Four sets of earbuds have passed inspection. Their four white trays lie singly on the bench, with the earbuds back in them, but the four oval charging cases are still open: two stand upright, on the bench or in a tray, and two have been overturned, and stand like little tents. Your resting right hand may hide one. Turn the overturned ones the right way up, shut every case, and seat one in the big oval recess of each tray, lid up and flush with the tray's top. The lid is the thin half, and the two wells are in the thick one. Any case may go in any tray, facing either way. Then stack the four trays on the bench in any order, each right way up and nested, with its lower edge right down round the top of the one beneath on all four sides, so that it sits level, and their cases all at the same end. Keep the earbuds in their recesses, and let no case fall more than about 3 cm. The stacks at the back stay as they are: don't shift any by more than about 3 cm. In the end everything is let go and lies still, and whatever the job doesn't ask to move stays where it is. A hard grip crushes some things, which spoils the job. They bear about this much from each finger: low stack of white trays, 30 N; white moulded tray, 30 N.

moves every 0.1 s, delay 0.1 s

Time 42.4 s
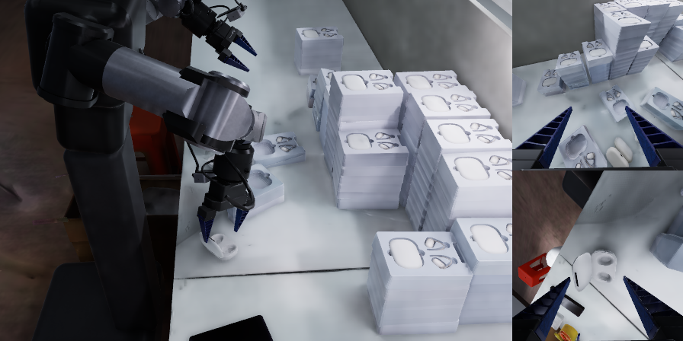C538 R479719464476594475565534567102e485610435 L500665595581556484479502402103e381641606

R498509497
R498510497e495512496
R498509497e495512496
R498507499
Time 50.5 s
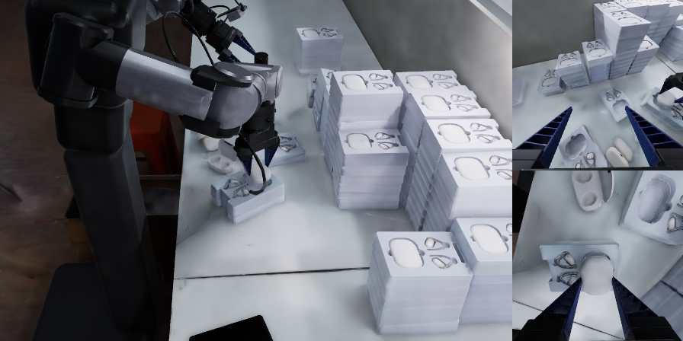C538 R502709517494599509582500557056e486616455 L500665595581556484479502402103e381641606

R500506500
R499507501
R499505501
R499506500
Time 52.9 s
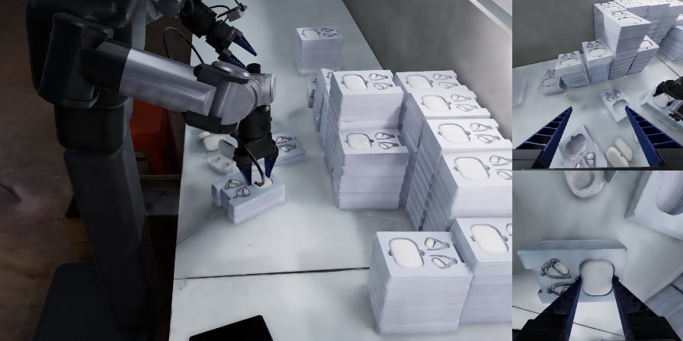C538 R502718517500600500583500556056e485619463 L500665595581556484479502402103e381641606

hold
R500501500500499500514
R500501500500500500508
R500500500500500500506
hold
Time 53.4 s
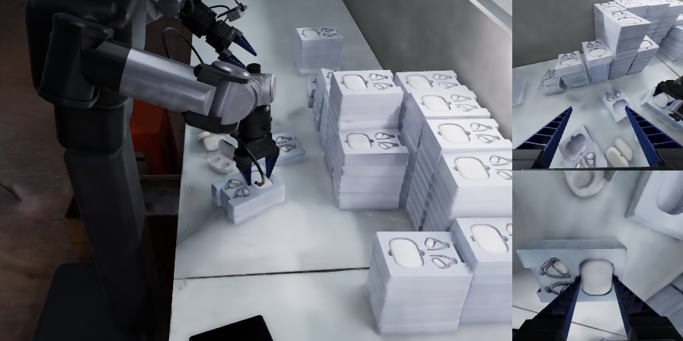C538 R503718517500600500582500557061e485619463 L500665595581556484479502402103e381641606

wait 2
R499496500
R499492500
R500484500
R501479500
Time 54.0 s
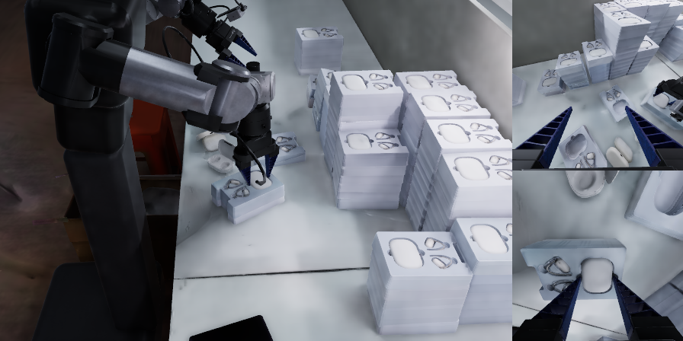C538 R502716517500600499582500557062e485618463 L500665595581556484479502402103e381641606

R501486501
R500495501
hold
hold
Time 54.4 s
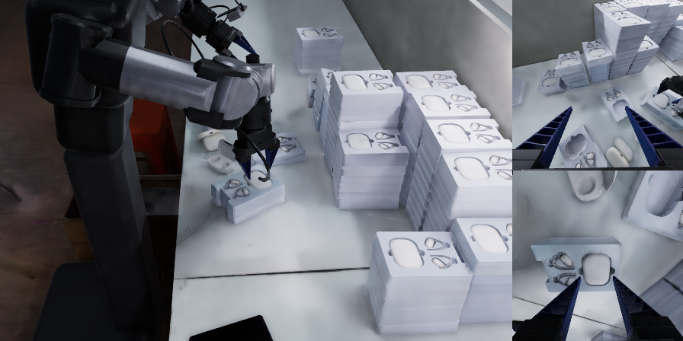C538 R503712517500600500582500557062e486615461 L500665595581556484479502402103e381641606

hold
R500500497e500500495
R498500489502501502500e500502484
R495501478503502503500e499504470
R493500467504502504500e496506457
R490499459505502504500e491506447
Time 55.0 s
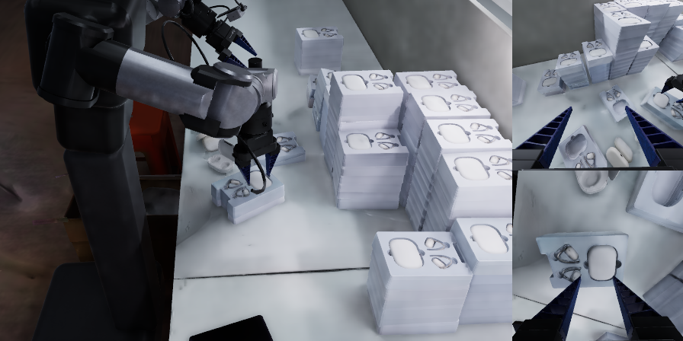C538 R502712510498600502583501555062e486616452 L500665595581556484479502402103e381641606

R488496450504502503500e485504439
R484493444504502502500e479501436
R481490440503501501500e472496434
R479487437e466491436
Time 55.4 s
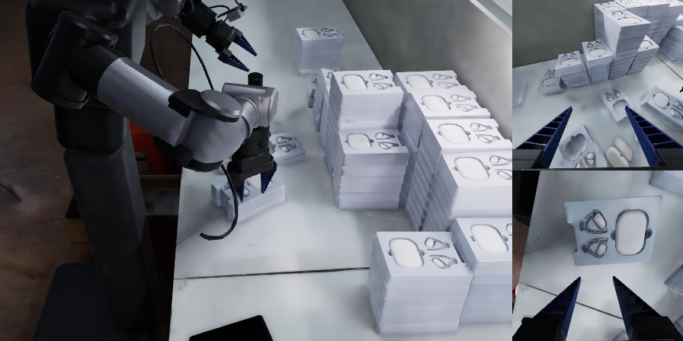C538 R497709488495600508585500552062e479616428 L500665595581556484479502402103e381641606

R476484438500500499500e462485442
R474481440498499497500e460479448
R472480446497497497500e461476457
R473481454496496498500e465475467
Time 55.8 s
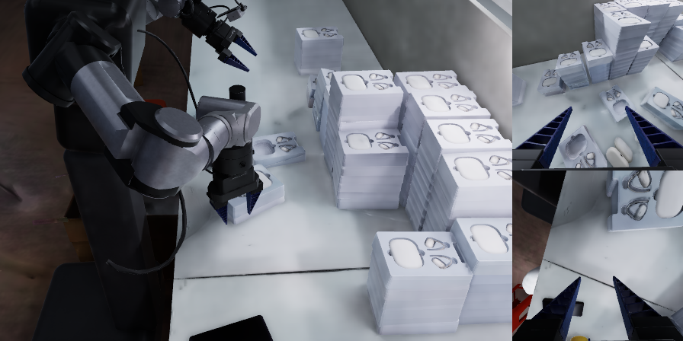C538 R488703463498600506585499553062e464610405 L500665595581556484479502402103e381641606

R476483463496497498500e472477476
R481486473496497499500e479482484
R488492485498497499500e488489492
R496497495e495496497
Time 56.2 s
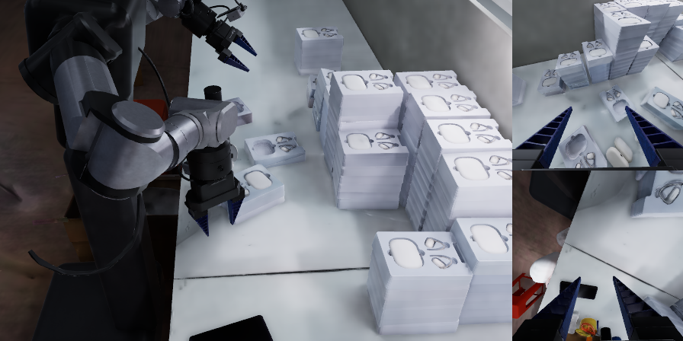C538 R480696449500600500583500556062e454601396 L500665595581556484479502402103e381641606

hold
hold
hold
hold
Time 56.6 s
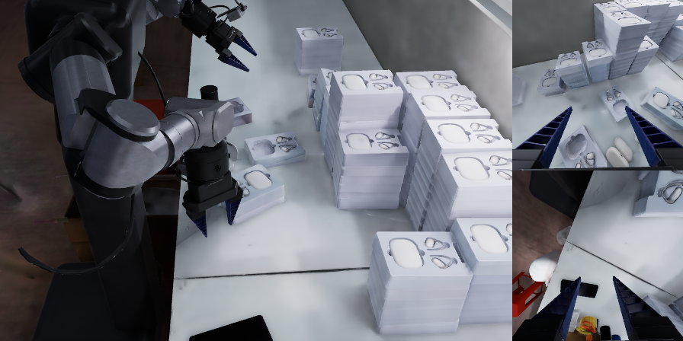C538 R479696448500600500582500557062e453600395 L500665595581556484479502402103e382641606

L499508498502503502500e503499503
L496529494506510509500e511498511
L489557490512518517500e521495520
L478577493518526523500e529491526
L463587504523532529500e534486529
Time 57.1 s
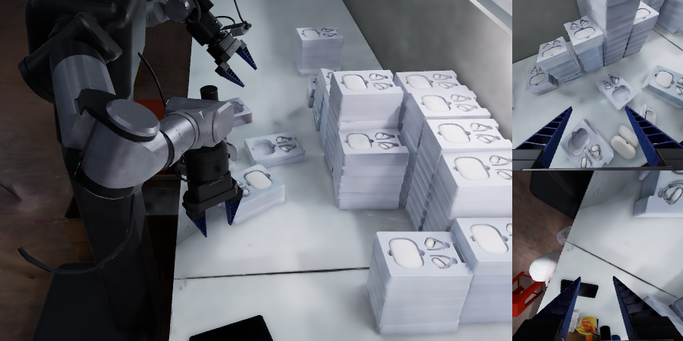C538 R479696448500600500582500557062e453600395 L496680592567571478459510409103e387639612

L450584522525534532500e537482530
L442572540525532532500e534479526
L441553553523528529500e529479521
L450533552518522524500e522482516
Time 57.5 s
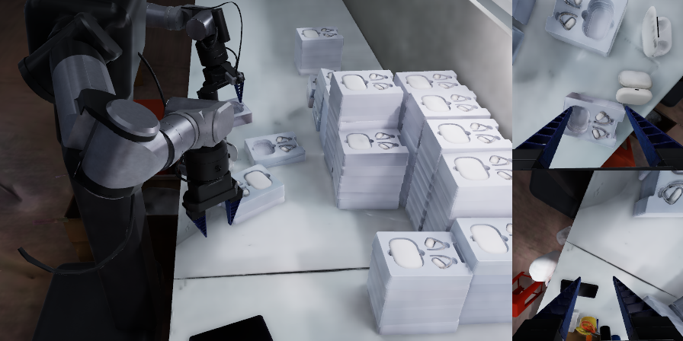C538 R479696448500600500582500557062e452600395 L476712603519597487418509443103e400632622

L469516537512512515500e514489509
L488505516505504506500e506496503
L498501503
hold
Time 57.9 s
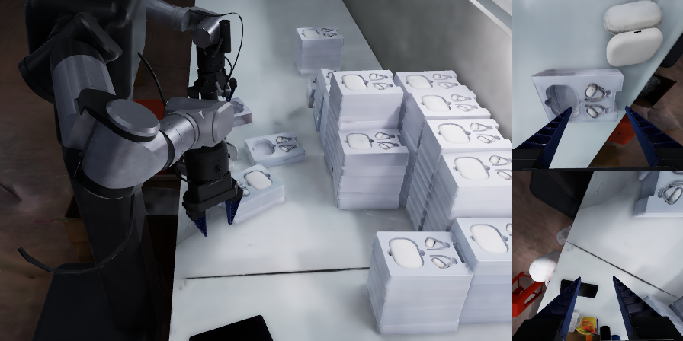C538 R479696448500600500582500557062e452600395 L465718615501600500410500457103e405628626

hold
hold
hold
L500502500500500500475
L500504500500500500475
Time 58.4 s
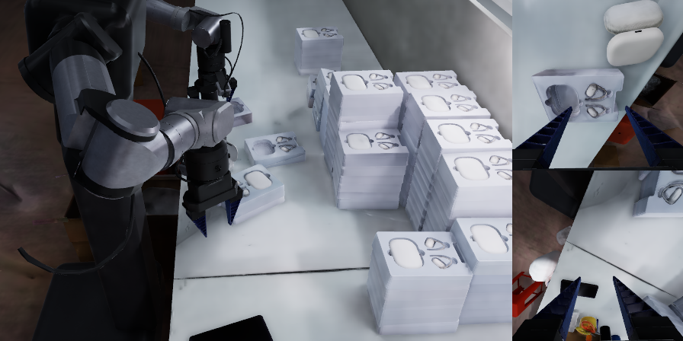C538 R479696448500600500582500557062e452600395 L465718615500600500410500457098e405628626

L501506500500500500485
L502506500
L502505500e505497502
L501504500e504496503
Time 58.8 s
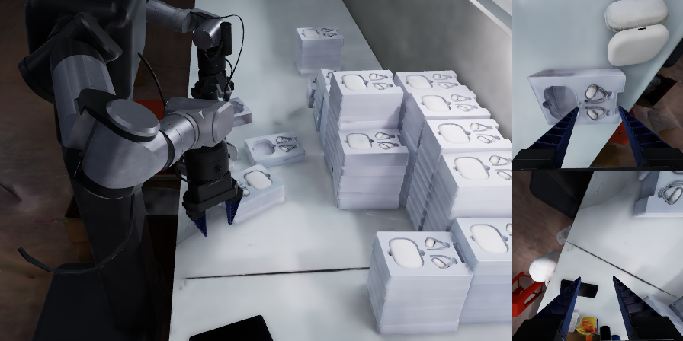C538 R479696448500600500582500557062e452600395 L465720615500600500410500457079e406629626

L500503501
L500504500
L501505500
L500506499
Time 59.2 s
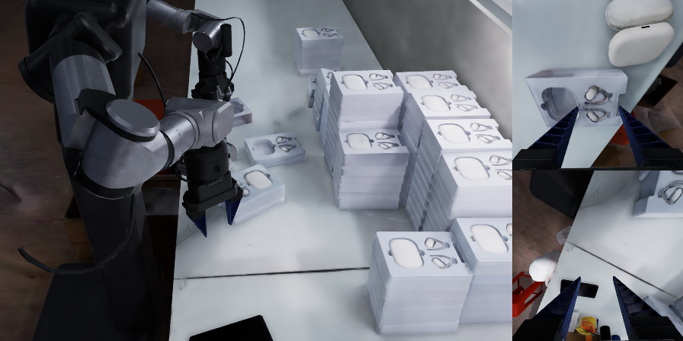C538 R479696448500600500582500557062e452600395 L465722616500600500410500457079e407628626

L501505499
L501505499e504497502
L501505500e505496503
L499503501
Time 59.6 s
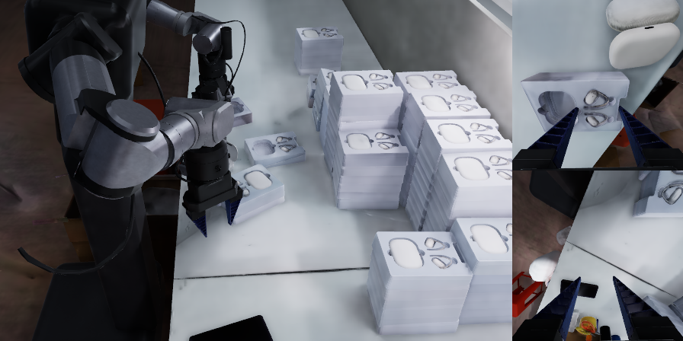C538 R479696448500600500582500557062e452600395 L466724615500600500410500457079e408628626

L500501500
hold
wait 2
L500500501500500500493
L500500501500500500493
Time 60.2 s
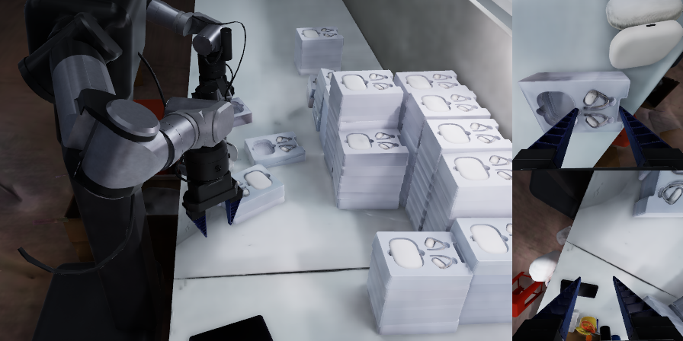C538 R479696448500600500582500557062e452600395 L465724615500600500410500457078e408628626

L500500500500500500486
L500500500500500500486
L500500500500500500486
L500500500500500500486
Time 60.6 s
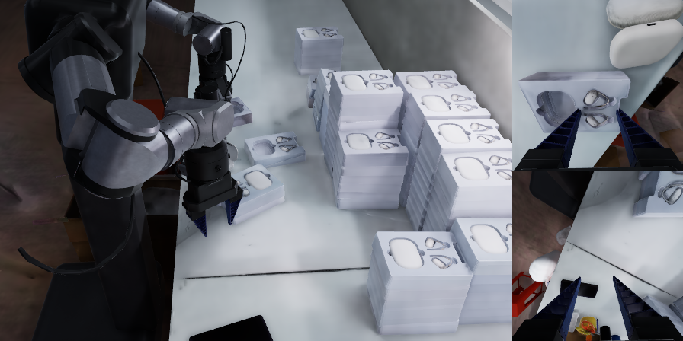C538 R479696448500600500582500557062e452600395 L465724616500600500410500457065e408628626

L500500500500500500493
L500500500500500500493
L500495500500500500493
L500491500
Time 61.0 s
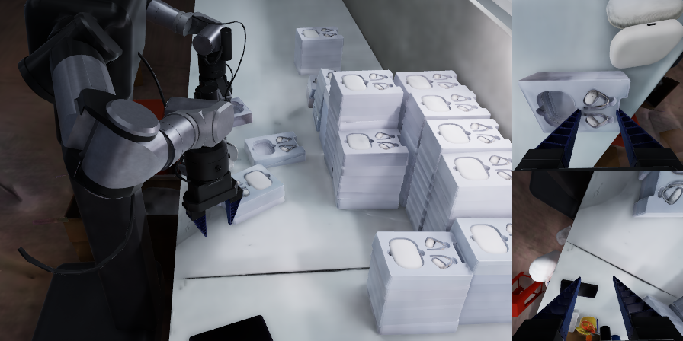C538 R479696448500600500582500557062e452600395 L465724616500600500410500457065e408627627

L503470501
L504451502
L520450493
L529460482500499499490
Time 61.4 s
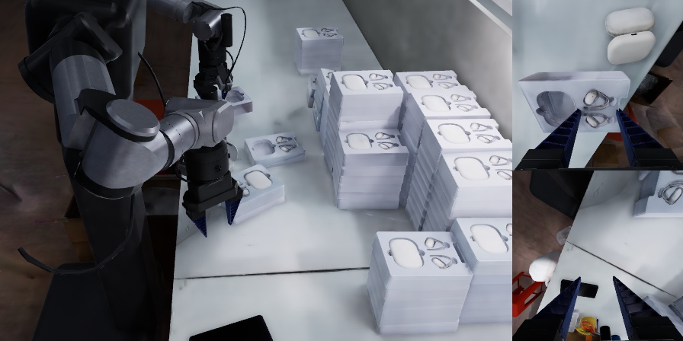C538 R479696448500600500582500557062e452600395 L467711615499600500410499457065e409621630

L533470477
L528479480499500500490
L524485481
L517490489
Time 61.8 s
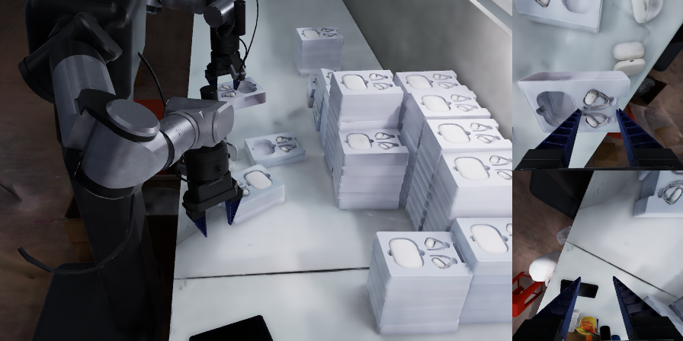C538 R479696448500600500582500557062e452600395 L478699608500600499410499456064e419621629

L513493490499499500490e514495500
L511493490e515494500
L512492493
L509495493
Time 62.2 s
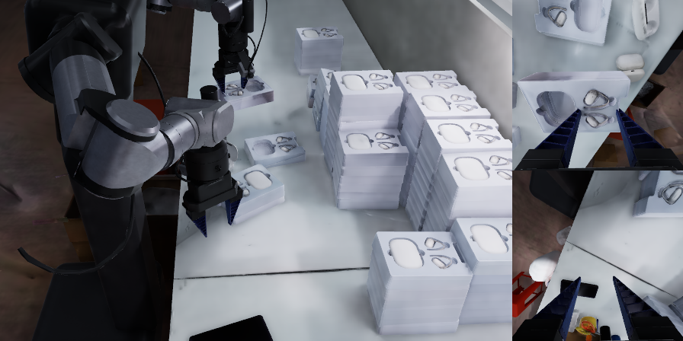C538 R479696448500600500582500557062e452600395 L484696604500600498411499455064e426621629

L508497493
L506497494e508493501
L505497496e506490502
L504497499500499500490
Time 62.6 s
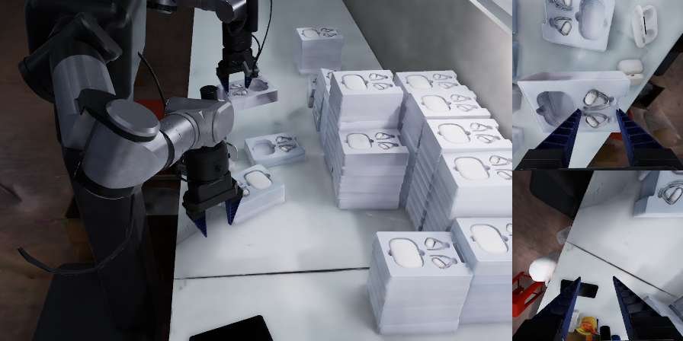C538 R479696448500600500582500557062e452600395 L486694601499600498411499455064e430620628

L504498497
L504498497
L504498496
L502499497e504492502
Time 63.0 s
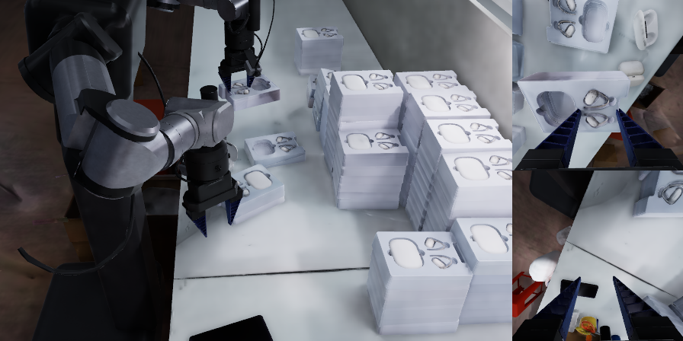C538 R479696448500600500582500557062e452600395 L488693601500600498411499454064e432619628

L501500498e502492503
hold
hold
hold
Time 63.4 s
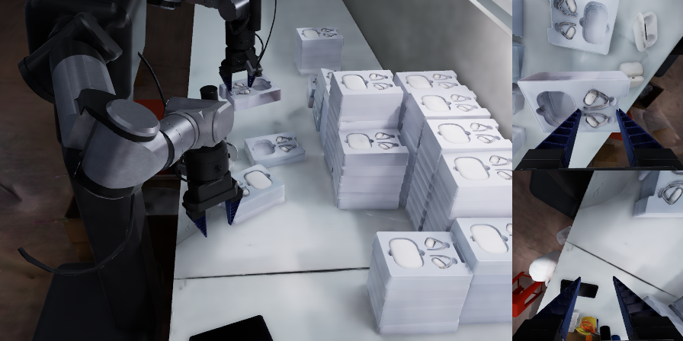C538 R479696448500600500582500557062e452600395 L489693600500600498411499454064e434617628

L500502494499499500490e501502499
L503508479497497500490e508510493
L506515455495495501490e517521484
L508519434493494502490e527529475
L508518417493494503490e535531465
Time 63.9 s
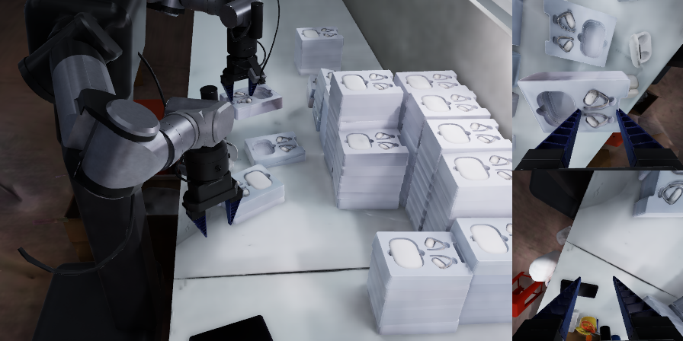C538 R479696448500600500582500557062e452600395 L490697588499600493414495449064e438622623

L506515406494495503490e540530456
L502510399496497502490e542525448
L497504399e541519442
L492499405e538512440
